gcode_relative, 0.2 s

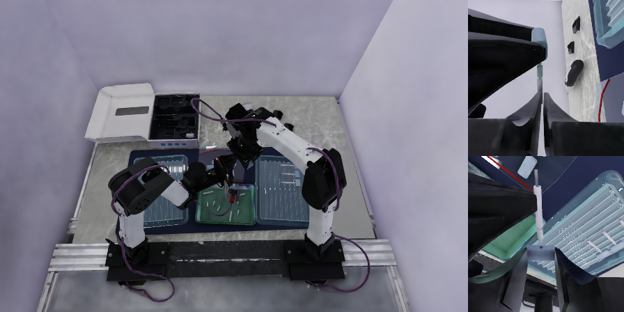R 288 -77 148, 15 11 -98, 62 -78 0, 31. L 316 -35 138, 46 -88 -6, -6 4 -100, 4. Camera -177 2 965, 52 -3 -86, -2 -100 3

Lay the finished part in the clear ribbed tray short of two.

T1 G91 G1 X0.0 Y0.0 Z0.0 A0.0 B0.0 C0.0 S0.0
T2 G91 G1 X-3.2 Y-3.1 Z0.2 A-0.1 B0.1 C-0.4 S0.0
